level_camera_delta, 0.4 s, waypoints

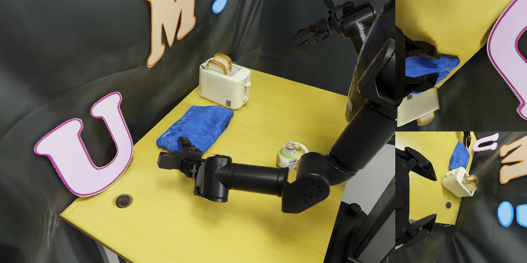R 425 626 1286, -82 57 11, 14 0 99, 92. L -77 824 835, -37 37 85, 28 -83 48, 37. Camera 874, 0 67 74, 100 0 0

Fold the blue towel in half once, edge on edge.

L501509503499500500489
